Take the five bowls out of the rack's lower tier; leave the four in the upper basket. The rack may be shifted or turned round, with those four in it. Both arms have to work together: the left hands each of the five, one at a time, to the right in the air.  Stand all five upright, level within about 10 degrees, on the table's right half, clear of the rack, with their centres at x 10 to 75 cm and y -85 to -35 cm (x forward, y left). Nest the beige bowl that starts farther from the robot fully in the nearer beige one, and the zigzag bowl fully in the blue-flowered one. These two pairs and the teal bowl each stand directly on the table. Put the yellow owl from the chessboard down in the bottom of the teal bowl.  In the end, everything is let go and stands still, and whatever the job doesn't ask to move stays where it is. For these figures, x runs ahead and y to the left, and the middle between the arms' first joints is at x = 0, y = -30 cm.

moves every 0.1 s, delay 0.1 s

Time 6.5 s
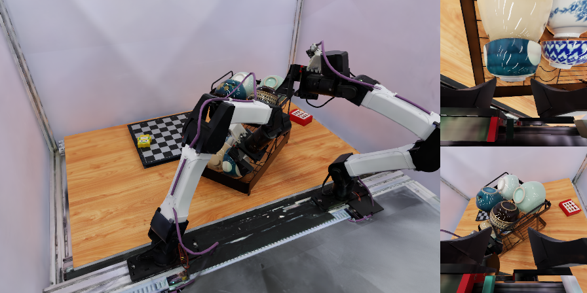C535 R561618503446525580583531546087 L528672471458584535548487587083

L498505501499500497500
L498503501499500497500
L498500501499500497500
L498500500
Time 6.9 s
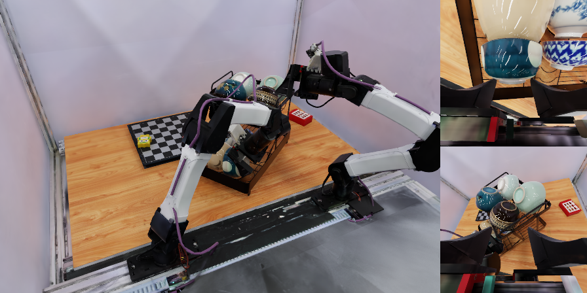C535 R561618503446525580583531546087 L528674472459584536548486587083

L497499499
L497499499
L498498499
L500496499
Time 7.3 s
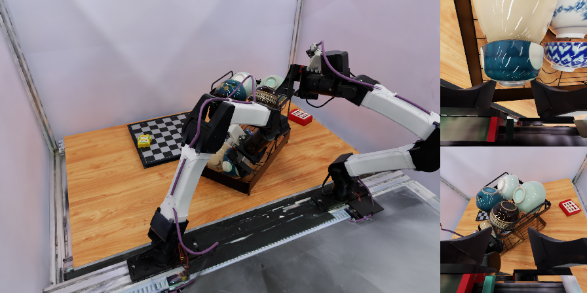C535 R561618503446525580583531546087 L527675472459584535548487587083

L502495499
L502495499
L501496499
hold
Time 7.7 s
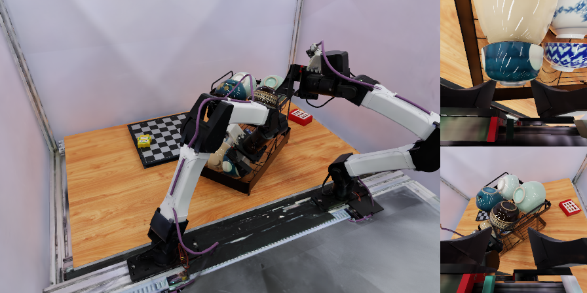C535 R561618503446525580583531546087 L527674472461585535548487587083

hold
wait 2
L498502501
L496502502
L496502502
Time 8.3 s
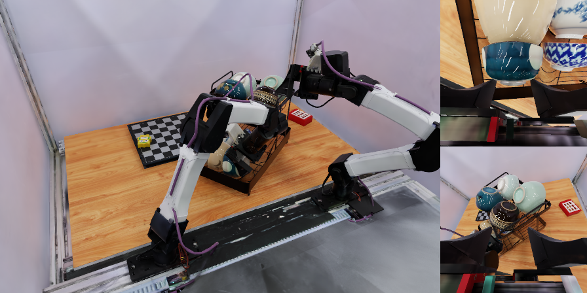C535 R561618503446525580583531546087 L527673472461585535548487587083

L497500503
L498499503500500500481
L499498502501500500481
R503493501499498501500 L499499502500500500483
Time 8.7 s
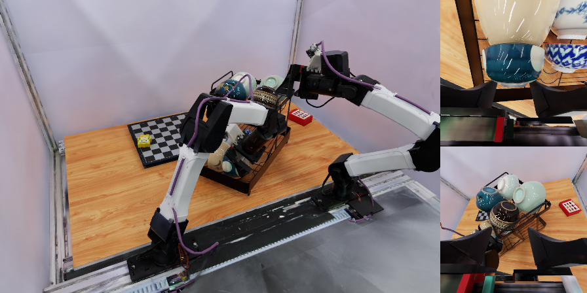C535 R561618503446525580583531546087 L527674472461586534548487587072

R506486502497495503500 L498498504501500501495
R508478502496493504500 L497498504501500501494
R506469498496490505500 L497498504
R500468491496486505462 L497498504502500501483
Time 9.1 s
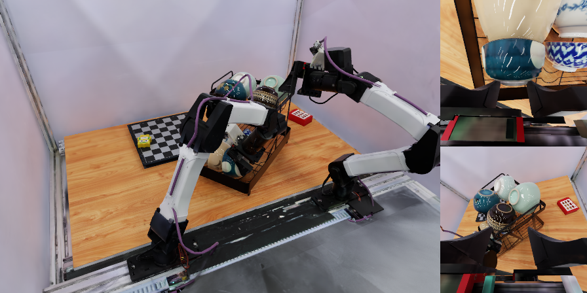C535 R564616505446527580583535544087 L527674471462586533548488587061

R497473488495483504462 L496498504502499501485
R495478486493483503472 L497497503500500500487
R494481485493483502500 L500496501499500498488
R491482483493483502500 L502494500497500494488
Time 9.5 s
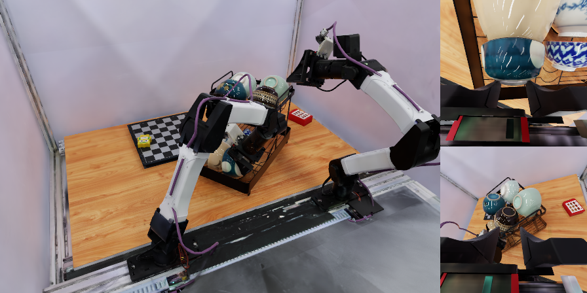C535 R566608506438529573577541548049 L527674471462586533548487587058

R492483482493483501500 L504491499495500491490
R492484482493484501500 L507488497493500488490
R492485482493485501500 L510487495492500487490
R491488481492486500500 L513485494492500486490
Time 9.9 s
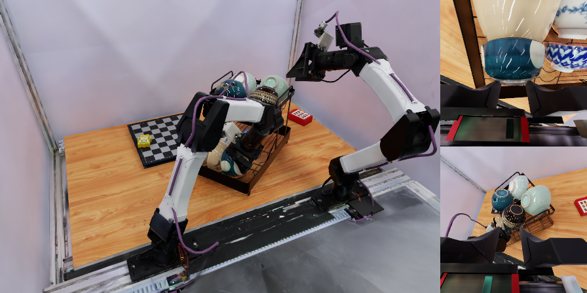C535 R564604503429534562570547554049 L526673472467589530547488588058

R491489480492486500500 L516483492492501486490
R490490481492487499500 L518479491494501488490
R490492481492487499500 L520476490496501491490
R490493481492488499500 L520464487502505496490
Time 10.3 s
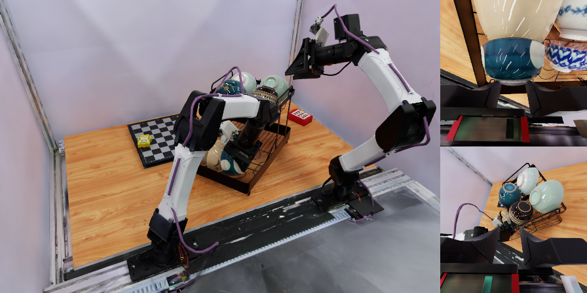C535 R561601500423540550564552556049 L527670472473593525545489589058

R490493481493488499500 L519454484507508500490
R492494482495489499500 L515456485508508502490
R491494481495489499500 L513453483513512503490
R490494481494489499500 L510454484516515505490
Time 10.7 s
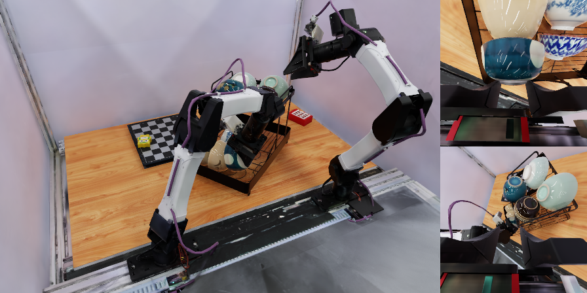C535 R559600497420544542560556557049 L530662469474592530550486586057

R487494479493488499500 L507456482518519506490
R486495479492487499500 L506460481519521507490
R486496478492487498500 L506465483520522507490
R486496478492487498500 L507467487521521507490
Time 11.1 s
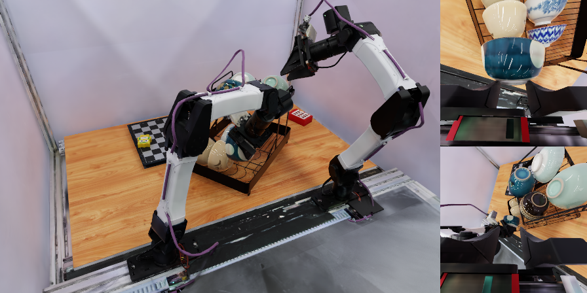C535 R555600493418548531556559558049 L530650463475585547564478573057

R486496478492488498500 L509468490522522506490
R487497477491488498500 L511467491523522505490
R487497477491488498500 L511466492523522505490
R486497477491488498500 L511464493524522504490
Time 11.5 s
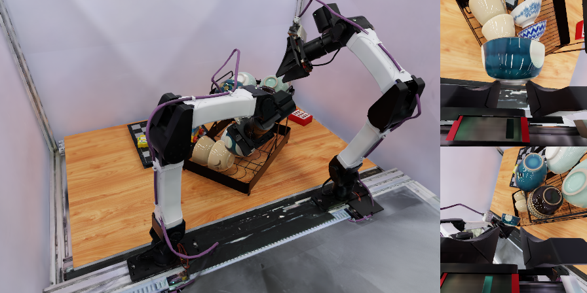C535 R551600489417553518552562558049 L529643457481574565580474553057

R485498477491488498500 L511463494524522504490
R485498477490489498500 L510463494524522504490
R486497477490489498500 L510461494524522504490
R486497477490489498500 L510460495524522503490
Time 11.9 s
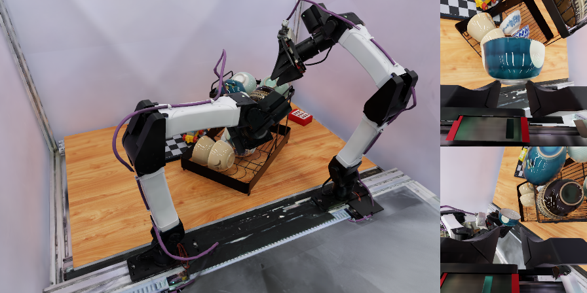C535 R546601485418557505548565559049 L526635453492560580592473529057

R485497476489489498500 L510459495524522503490
R485498475489489498500 L510458495524522503490
R485498475488490498500 L510457494524522503490
R485498476489490497500 L510456494524523503490
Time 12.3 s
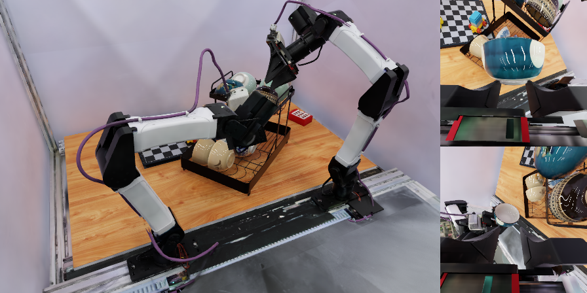C535 R541602480420560492545568558049 L523628450506544590597478505057

R485498476489490497500 L510455493524523502490
R485497476489490497500 L510454492524524502490
R485498475488490497500 L512453491523526502490
R486498475488490497500 L513454490523527502490
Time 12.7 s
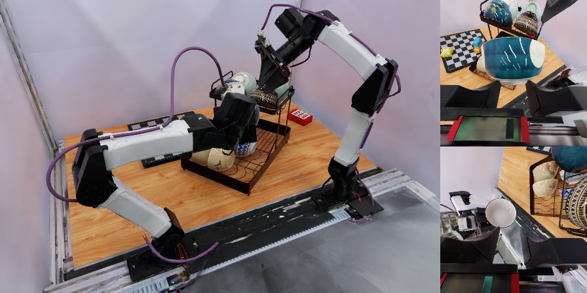C535 R536603475424562480543571556049 L518620448518528594598488484057

R486504474490492499500 L517462493518522499490
R488508474493495500500 L520471496512517497490
R490510475495497501500 L524479498508512495490
R494503482498499503500 L525484498505510494490
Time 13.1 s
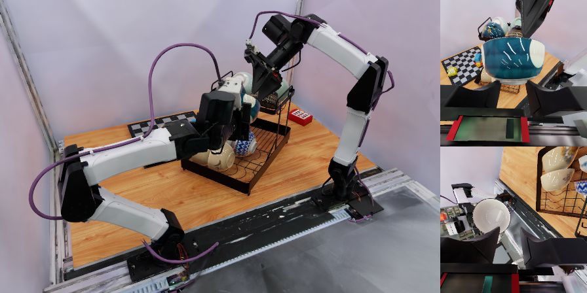C535 R531607469429563469543574552049 L516614446531517594595497469057

R495497486501500505500 L524484498504509493490
R496496489502501505500 L523484498504509492490
R497500489502501503500 L521484498503508491490
R497501490 L516484498503506491490
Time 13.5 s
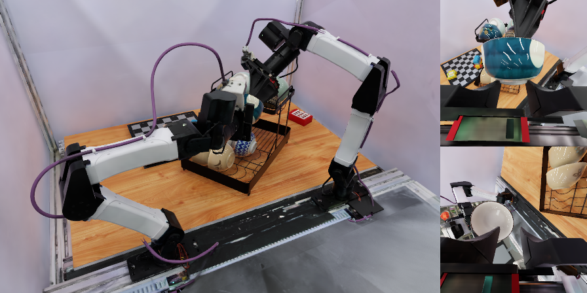C535 R529610465429562467541575551049 L518614446534517592594499465057

R497501492 L510484499503503492490
R497501492 L505487500503501493490
R497501492502500503500 L503490500502500495490
R498500492502500503500 L501494500501500497490
